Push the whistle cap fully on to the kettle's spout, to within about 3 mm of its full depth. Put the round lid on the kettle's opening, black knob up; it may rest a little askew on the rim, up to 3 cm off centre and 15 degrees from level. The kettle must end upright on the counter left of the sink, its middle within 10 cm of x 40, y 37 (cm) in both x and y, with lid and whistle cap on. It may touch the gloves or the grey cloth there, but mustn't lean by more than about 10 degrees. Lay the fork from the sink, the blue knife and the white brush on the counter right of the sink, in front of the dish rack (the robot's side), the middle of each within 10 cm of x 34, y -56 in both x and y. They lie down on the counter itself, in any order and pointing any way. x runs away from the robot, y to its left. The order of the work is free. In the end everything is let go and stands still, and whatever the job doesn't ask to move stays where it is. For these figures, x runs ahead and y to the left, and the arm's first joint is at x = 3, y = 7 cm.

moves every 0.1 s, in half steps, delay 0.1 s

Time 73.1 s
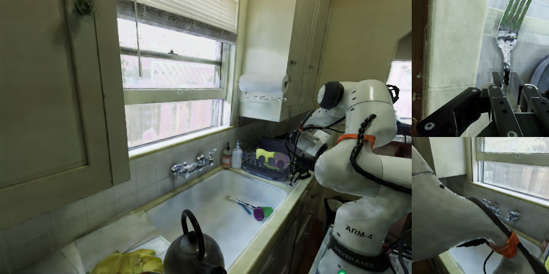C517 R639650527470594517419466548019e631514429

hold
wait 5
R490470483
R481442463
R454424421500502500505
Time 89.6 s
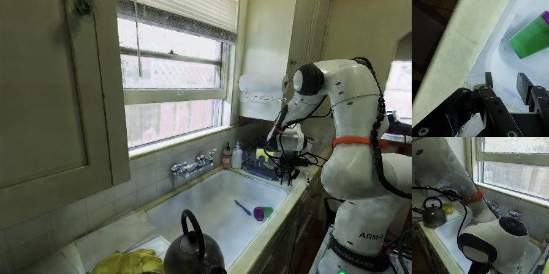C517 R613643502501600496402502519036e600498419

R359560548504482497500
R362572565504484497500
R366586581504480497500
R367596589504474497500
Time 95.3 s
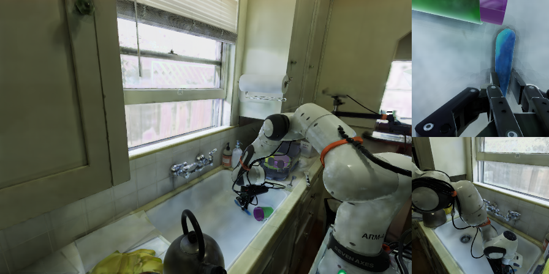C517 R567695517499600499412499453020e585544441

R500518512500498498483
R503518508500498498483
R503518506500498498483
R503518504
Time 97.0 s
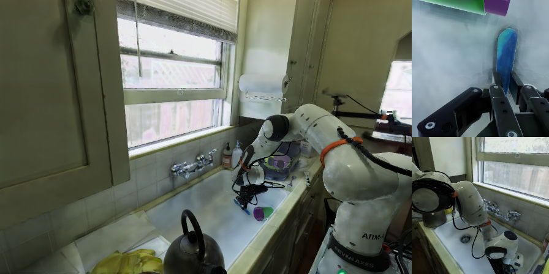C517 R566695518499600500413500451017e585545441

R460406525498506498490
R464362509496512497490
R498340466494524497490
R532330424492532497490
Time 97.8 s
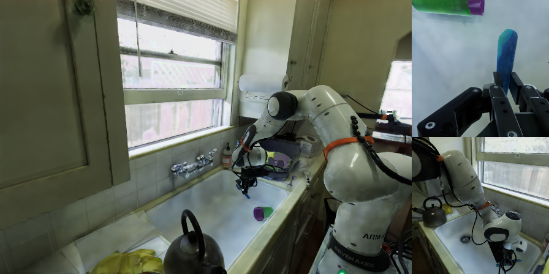C517 R567665516499600500406500465017e586520432

R596354349496552499490
R600358354498558500490
R614372366498572502490
R624382373498582502490
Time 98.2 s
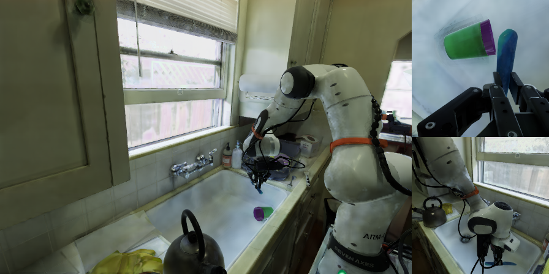C517 R581647500501600499401501488017e591500419

R632408398497590504490
R636428419495596505490
R636458459495572505490
R640480496495548505490
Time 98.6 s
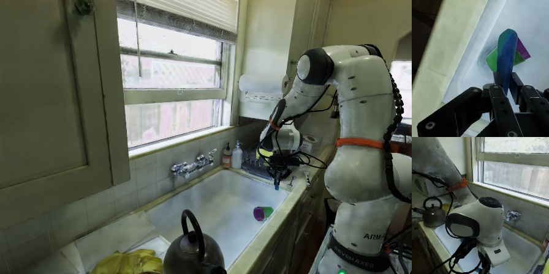C517 R603635490501600499404501529017e598489408

R639504532495528505490
R635522560495516505490
R630538588496510503490
R626550603496506503490
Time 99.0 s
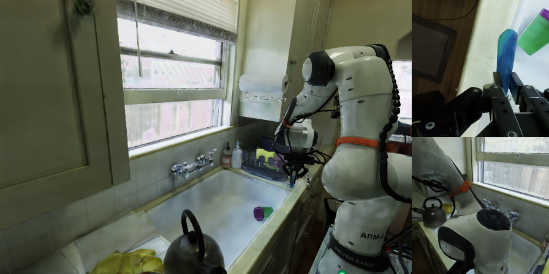C517 R625635495500600499410500544017e604491411

R605552605496504503490
R587550602495502505490e524594592
R551548573495500505490e517574569
R522544545497500506490
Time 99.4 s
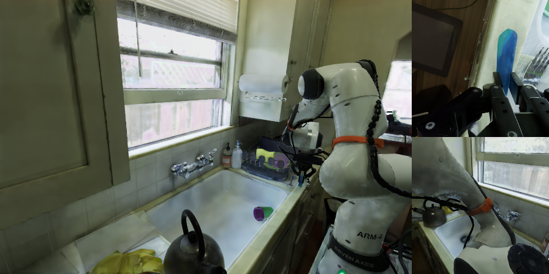C517 R643641508500600498411501545017e608502423

R503536523
R495524507497502506490
R493514505
R494508503
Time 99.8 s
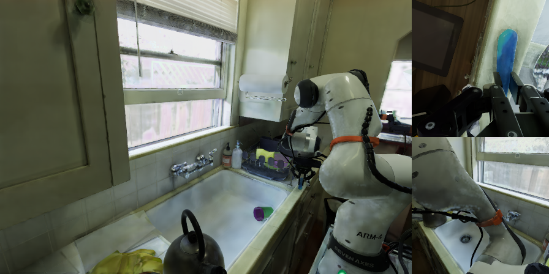C517 R645648512501600497411502545017e608508429

R494502501
R494498501
R496496501501502506514
R496494501501502506511
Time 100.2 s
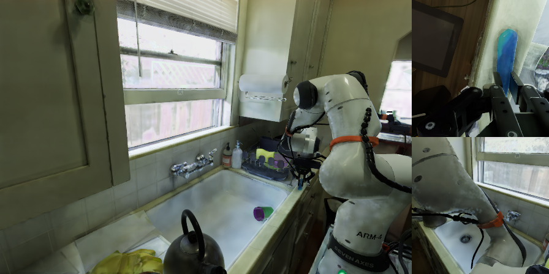C517 R645649513500600497411502545017e608510430

R496494499501502506511
R496496499
R496496497
R496494497
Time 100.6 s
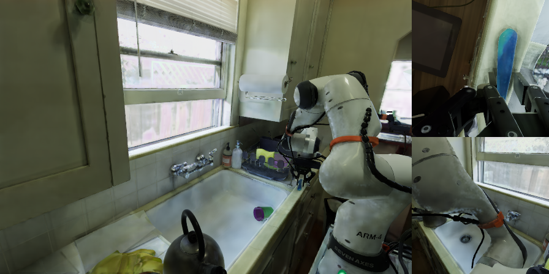C517 R645649513499600498411500545028e609510430

R496494497
R496494497
R497494496
R497494496
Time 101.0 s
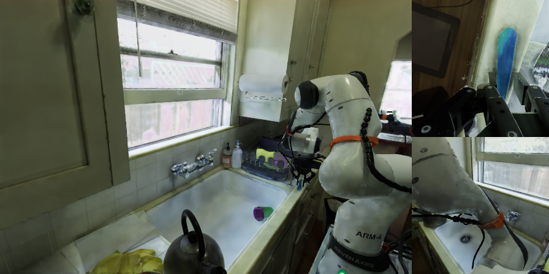C517 R644649513498600498411499546028e609510430

R497494496
R498496498
R499498496
hold
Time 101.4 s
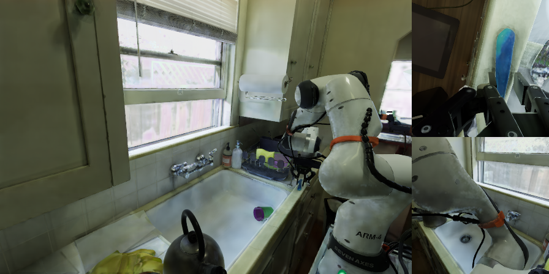C517 R644649513498600498411499546028e609509429

hold
hold
hold
hold
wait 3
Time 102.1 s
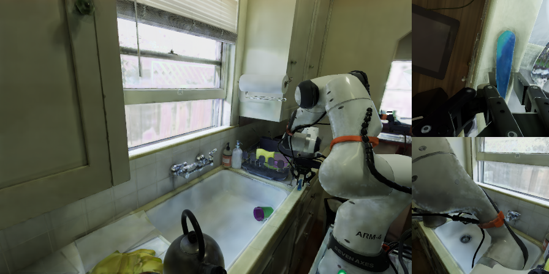C517 R644649512497600497411499546028e609509429

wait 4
R489470489
R477440475
R430420467500494498518
R388408461501488496518
R354412459501486494531
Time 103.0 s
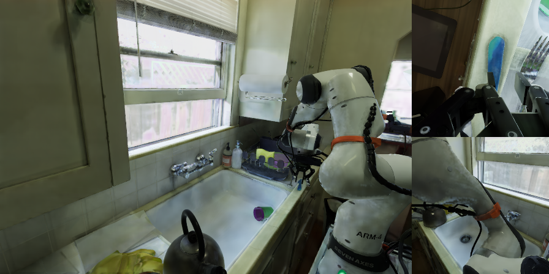C517 R639642511497600499410497543036e607504425

R338420457499486494521
R338428459501486494530
R346432460501488494520
R373442465501492494527
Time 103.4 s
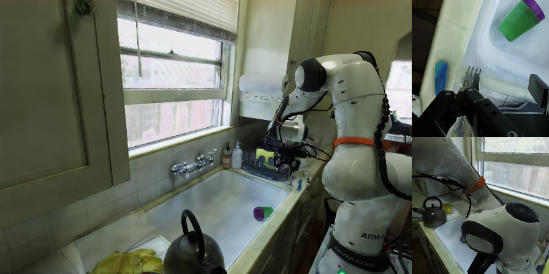C517 R609629506497600500405497532069e599493413

R397448472501494494520
R444466481499498494510
R479482487499502494500
R503494492497506494500
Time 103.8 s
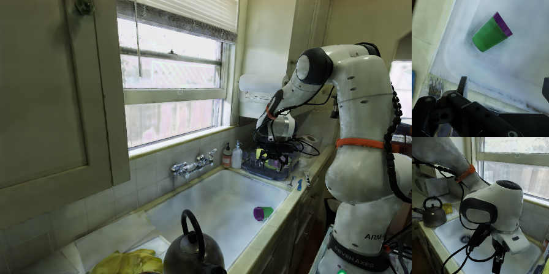C517 R595623504498600501404497527089e596489407

R513498496497506496500
R512498500497506496500
R512498500499506496500
R510498501499506496500
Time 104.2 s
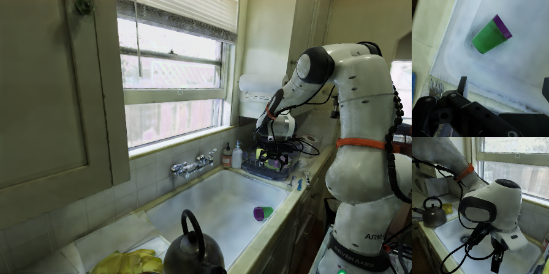C517 R596623503498600500404498527089e596488406

R504498503
R497498504
R496498503
R495498505
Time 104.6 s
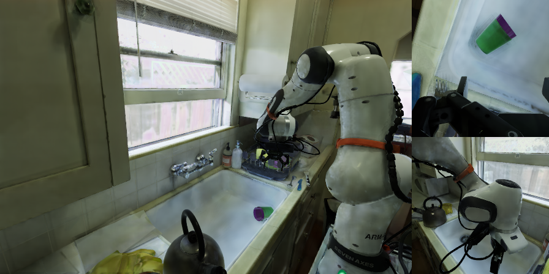C517 R597623502500600500404500530089e596488406

R499498504
hold
hold
hold
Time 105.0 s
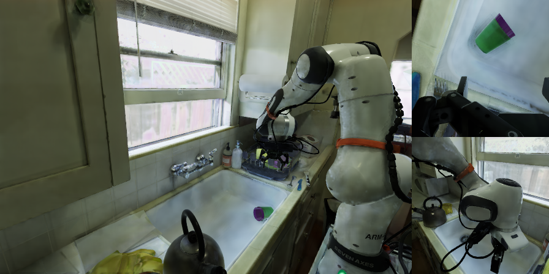C517 R596622503500600500405500530089e596488406

hold
hold
hold
hold
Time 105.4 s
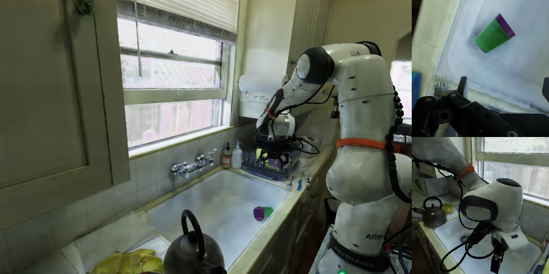C517 R596622503500600500405500530089e596488406

hold
hold
hold
hold
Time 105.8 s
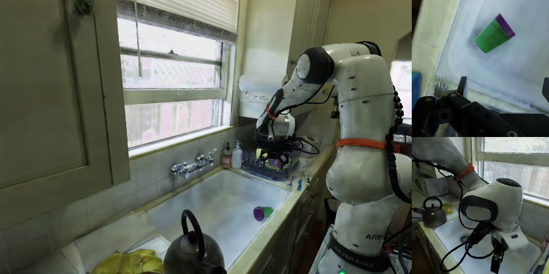C517 R596622503500600500405500530089e596488406

hold
hold
hold
hold
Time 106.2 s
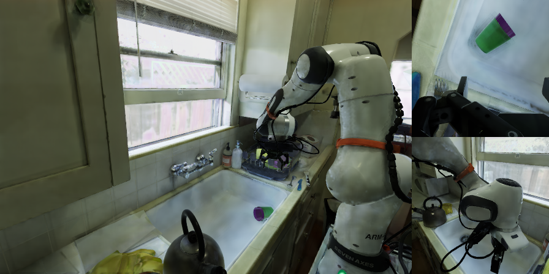C517 R596622503500600500405500530089e596488406

done
